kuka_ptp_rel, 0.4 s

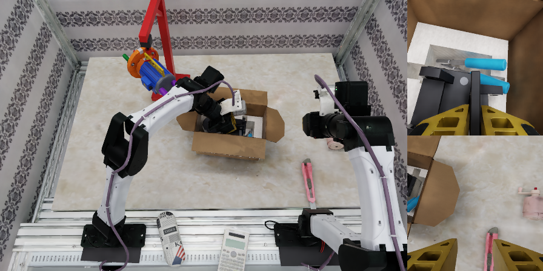R joints 0 61 76 -70 -3 -4, 250 -295 277, 58 5 -81, 9 -100 1, 28. L joints -35 123 106 -51 39 42, 323 -80 137, -15 -67 -73, -98 3 18, 7. Camera -169 3 956, 49 2 -87, 0 -100 -2

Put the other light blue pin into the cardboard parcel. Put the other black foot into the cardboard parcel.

R: GRIP(28.4)
L: PTP_REL {A1 -0.03, A2 0.08, A3 -0.37, A4 0.34, A5 -0.05, A6 0.12}
L: GRIP(19.0)
